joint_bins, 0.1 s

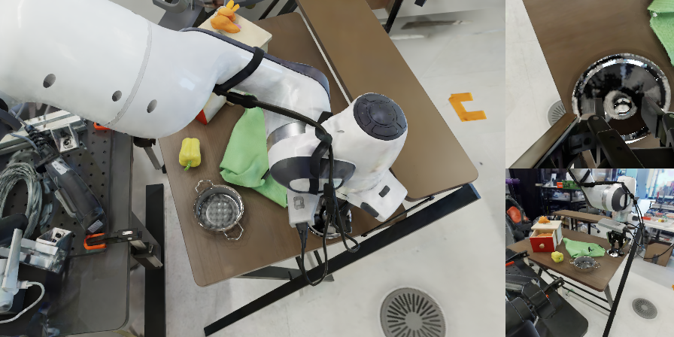R joints -14 63 10 -69 -13 132 1, 744 -87 18, 0 0 -100, 3 100 0, 43. Camera 564 -344 749, 4 45 -89, 100 -7 1

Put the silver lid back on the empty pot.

128 128 128 128 128 128 128 7
